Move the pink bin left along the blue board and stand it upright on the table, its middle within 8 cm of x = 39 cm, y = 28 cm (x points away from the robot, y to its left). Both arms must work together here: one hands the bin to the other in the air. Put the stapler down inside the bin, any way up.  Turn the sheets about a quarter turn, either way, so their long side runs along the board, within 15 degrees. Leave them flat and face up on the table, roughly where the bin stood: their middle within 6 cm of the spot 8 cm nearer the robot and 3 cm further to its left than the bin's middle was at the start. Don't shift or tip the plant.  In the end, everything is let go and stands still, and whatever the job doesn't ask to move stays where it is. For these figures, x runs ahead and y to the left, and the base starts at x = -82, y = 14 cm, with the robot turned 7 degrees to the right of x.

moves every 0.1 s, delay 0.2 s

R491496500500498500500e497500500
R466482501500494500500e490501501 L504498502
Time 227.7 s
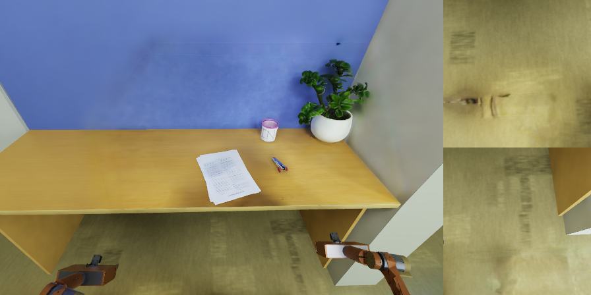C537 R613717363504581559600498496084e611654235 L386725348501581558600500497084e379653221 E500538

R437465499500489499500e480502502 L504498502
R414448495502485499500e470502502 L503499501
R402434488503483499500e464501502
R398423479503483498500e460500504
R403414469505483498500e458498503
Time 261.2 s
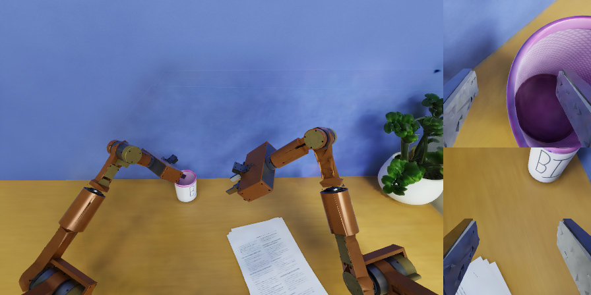C537 R508624363439576521526494596043e582631299 L461648401547577543573494432042e402633301 E500538

L497487498e493496506
L497487498e493496506
L498493499
hold
hold
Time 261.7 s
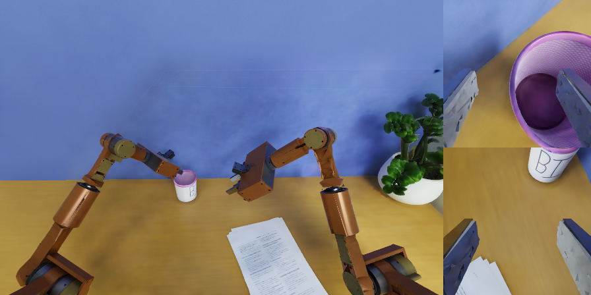C537 R508624363439576521526494596043e582631299 L460641400547577543573494432042e400632303 E500538

hold
L498499496500502498500e498502497
L493497487501505494500e493509489
L485492477504509490500e487516479
L475487470507512488500e483521471
L465482465510511487500e480523465
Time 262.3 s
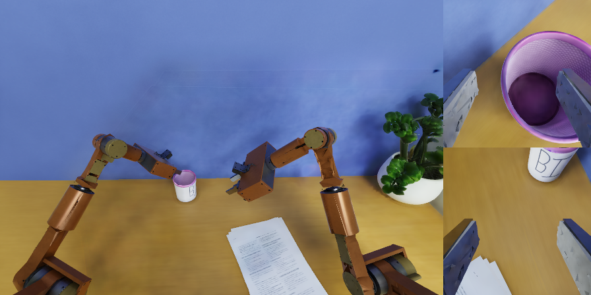C537 R508624363439576521526494596043e582631299 L459639396555572542568491427042e397634299 E500538

L461479464513509488500e480522463
L460478465514508490500e482519464
L466482471512506493500e486513472
L478490482508503497500e491508482
L492496493503500499500e497503493
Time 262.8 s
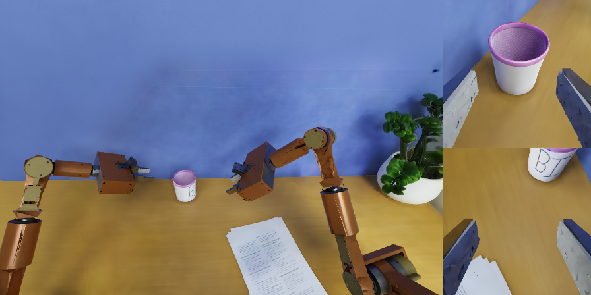C537 R508624363439576521526494596043e582631299 L440628379576549543551496414042e388644283 E500538

L498500499
hold
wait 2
R510505503499502498500e502502499
R538519508496510494500e509507494
R572537510491520490500e518514486
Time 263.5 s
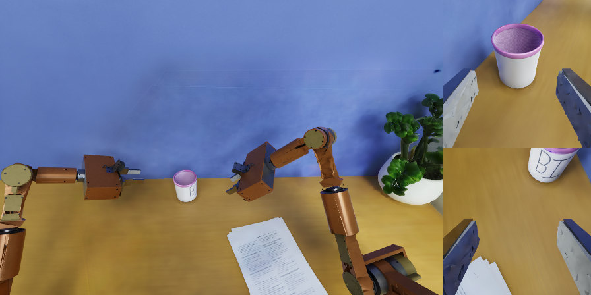C537 R508624363439576521526494596043e583631298 L436626375577546544550499413042e386646279 E500538

R602550506486528486500e524519479
R624556494483534484500e529521474
R631553478482537484500e531521471
R627545464481538484500e530518471
R612536456482535486500e528514474
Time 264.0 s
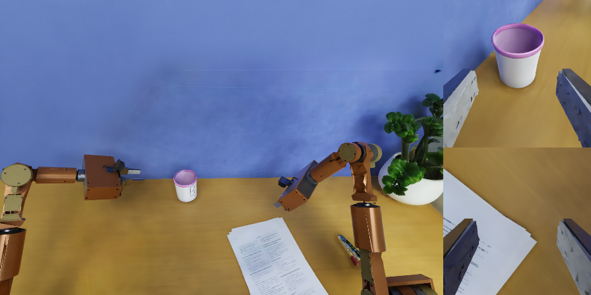C537 R558647363470593523567503574043e593639289 L436626376577546544550499413042e386646279 E500538

R583523458486527489500e522510479
R548512472492516494500e513506487
R518505489497506498500e505502494
R503502498
hold
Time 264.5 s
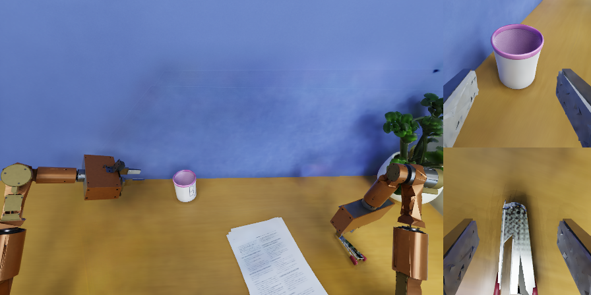C537 R602660345497600507594501533043e604645279 L436626376577546544550499413042e386646279 E500538

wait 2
R499503499500500500505
R498506500500499500505
R499506500
R499506500
R498506500
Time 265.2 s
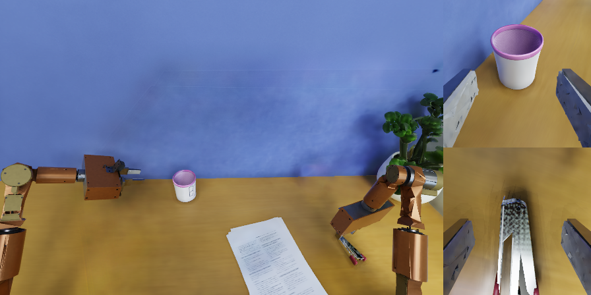C537 R602662345497600506594501533048e604645278 L436626376577546544550499413042e386646279 E500538

R498505500500499500500
R499504500
R500504500
R500504499
R500504499
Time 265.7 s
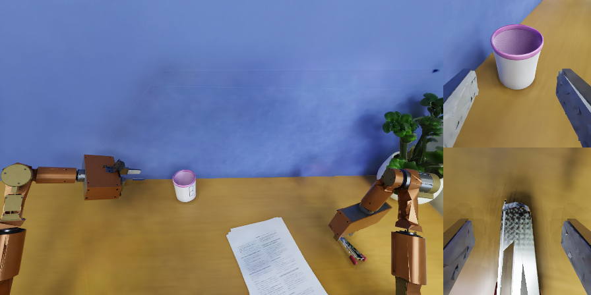C537 R602664345497600506594500533048e604646276 L436626376577546544550499413042e386646279 E500538

R500505500
R500504501
R500504500
R500504500
R500504500
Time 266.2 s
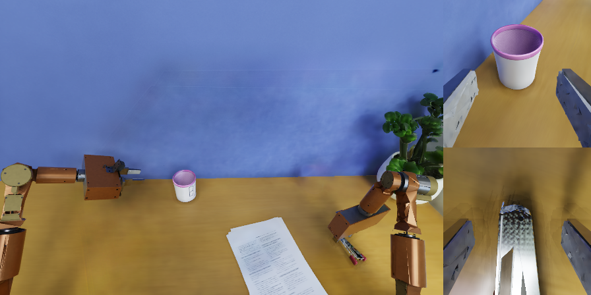C537 R602667345498600506594500534048e604647275 L436626376577546544550499413042e386646279 E500538

R499504500
R499504500
R500502500
hold
hold
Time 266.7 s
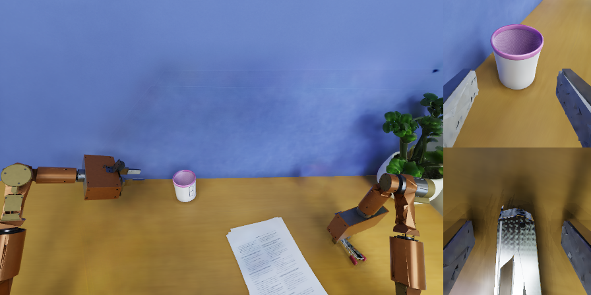C537 R602669345498600506594500534048e604647273 L436626376577546544550499413042e386646279 E500538

hold
R500500500500500500460
R500500500500500500460
R500500500500499500473
R500501500500500500485
R500500500500500500485
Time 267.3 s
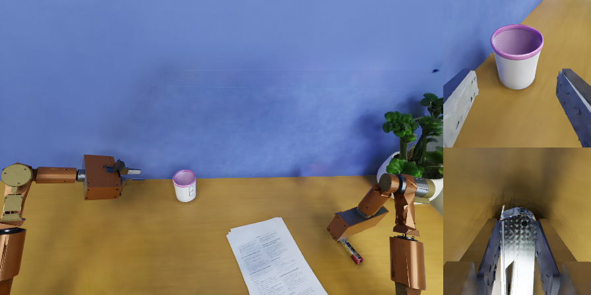C537 R602669345497600506594500534017e604647273 L436626376577546544550499413042e386646279 E500538

R500500500500500500485
R500496500
R500490500
R500488500
R500489500
R500489500
R500488501
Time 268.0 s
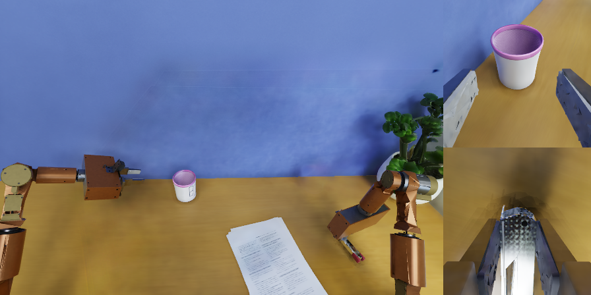C537 R601665344497600506594501534017e603646275 L436626376577546544550499413042e386646279 E500538

R500493501
hold
hold
hold
R498501503501499500490e499500500
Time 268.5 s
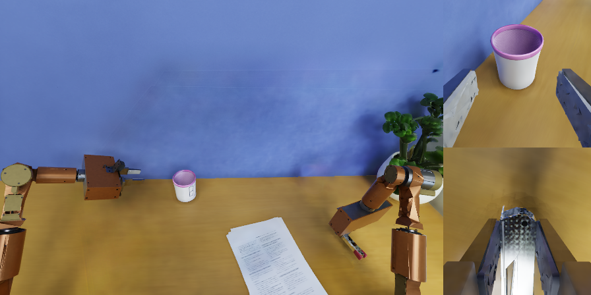C537 R601662345497600506594501534017e603645278 L436626376577546544550499413042e386646279 E500538

R492501511503499500490e496499501
R482502521505499500490e491498504
R472502531508498501490e486497506
R462501540511497502490e483497507
R452498546513496503490e479495508
R442495550514496503490e476494509
R433491552516496504490e474493510
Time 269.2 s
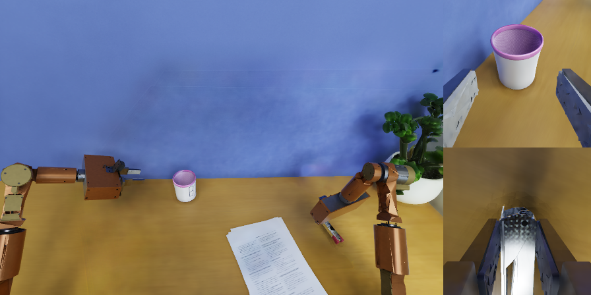C537 R588662361496598521593496537017e597644280 L436626376577546544550499413042e386646279 E500538

R423487551517495506490e473492509
R416482548518495508490e472491509
R410476543518495509490e471490508
R406472537518494509490e470488508
R404468530518494510490e471488507
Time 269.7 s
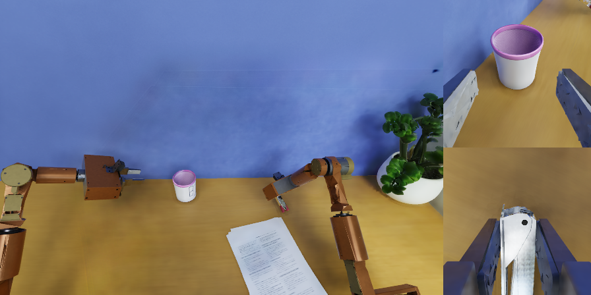C537 R548656388483585550590493543017e583640285 L436626376577546544550499413042e386646279 E500538

R406465521517494511490e473488506
R409463514516493512490e474487505
R415462507514494512490e475487504
R422464500512494511490e478488504
R430467496511494510490e481489503
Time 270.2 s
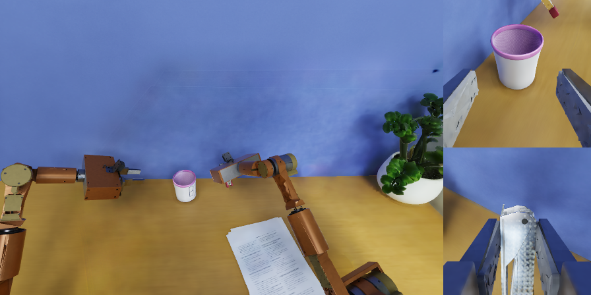C537 R498637402462559571586496551017e569633289 L436626375577546544550499413042e386646279 E500538

R442472493510495508490e484491501
R454477492508496507490e487493500
R467484493505496505490e491495500
R482490496503498503490e495497501
R494496498e498499500
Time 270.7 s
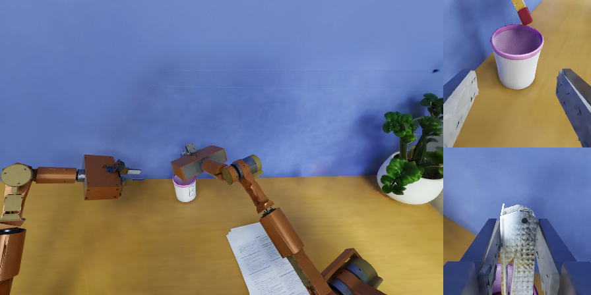C537 R468623400448540575582499557017e560629290 L436626375577546544550499413042e386646279 E500538

hold
hold
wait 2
R500505500
R500511499
R500514499
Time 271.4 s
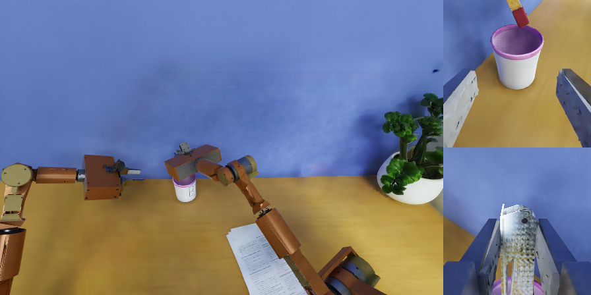C537 R463620399445536575581500559017e559628290 L436626375577546544550499413042e386646279 E500538

R500514499
R501513499e509503503
R501513500e510503504
R501513500
R501514499
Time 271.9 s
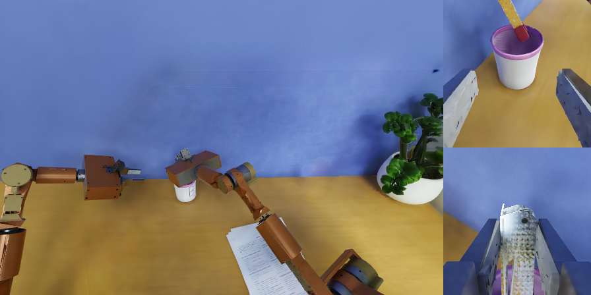C537 R463627398445536575581500559017e561630289 L436626375577546544550499413042e386646279 E500538

R501514499
R500513499
R500508499
R500507500e505501503
R500509500e506501503
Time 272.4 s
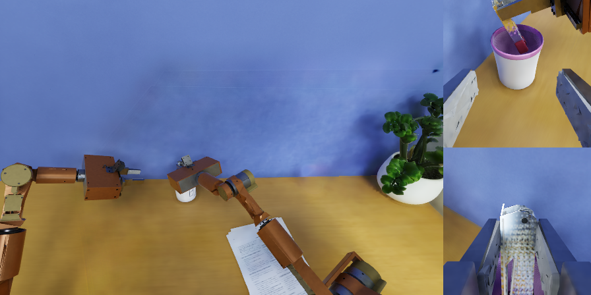C537 R463634398445536575581499559017e563631288 L436626375577546544550499413042e386646279 E500538

R500508499
R501507499
R501507500
R500507500
R500506499
